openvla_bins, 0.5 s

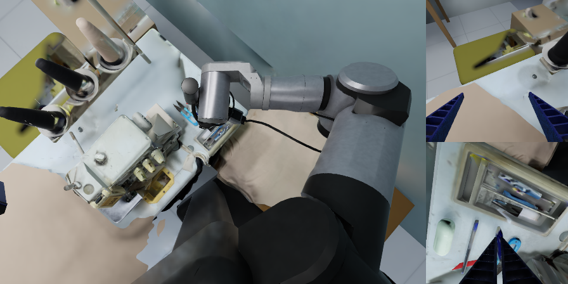R -23 -96 693, -2 4 100, -30 95 -5, 8. L -595 129 480, -33 -71 62, 92 -38 7, 103. Camera 727, 2 -4 -100

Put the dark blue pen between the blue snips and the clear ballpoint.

120 122 129 127 129 160 0 128 128 128 128 128 128 255
